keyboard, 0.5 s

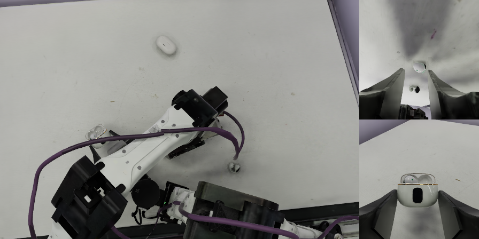R -190 692 141, -66 -8 75, 74 7 67, 54. L -37 744 138, -18 98 0, 41 8 -91, 31. Camera 771, 0 96 27, 100 0 0

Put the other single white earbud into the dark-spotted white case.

R> x41 L> a1 f11 s1
